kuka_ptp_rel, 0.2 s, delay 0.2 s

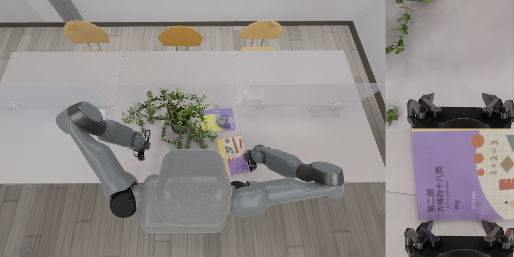R joints 57 8 -144 111 -1 -23 -36, 236 -437 9, 2 -9 -100, 99 15 1, 89. L joints 122 61 -33 -120 -54 18 5, 285 280 93, 0 0 -100, -98 18 0, 89. Camera 12 -38 1338, 33 0 -94, -1 -100 0

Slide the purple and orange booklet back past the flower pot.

R: PTP_REL {A1 -2.37, A2 0.13, A3 1.85, A4 1.39, A5 3.30, A6 -2.21, A7 2.12}
R: GRIP(89.1)
